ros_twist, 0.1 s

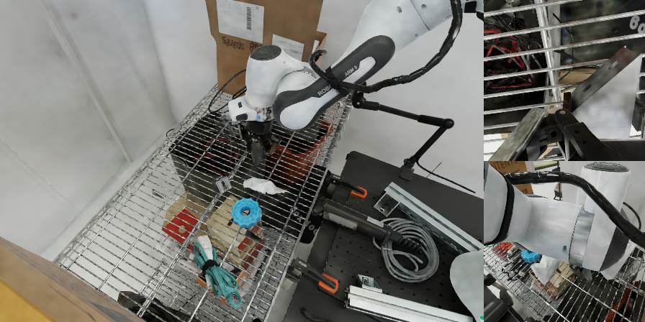R 608 -139 18, 0 0 -100, -100 8 0, 55. Camera 366 364 693, 31 -52 -79, -86 -51 0

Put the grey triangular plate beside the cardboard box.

twist: {linear: {x: -0.002, y: 0.005, z: 0.111}, angular: {x: 0.00, y: 0.00, z: 0.00}}
gripper: {position: 0.015}
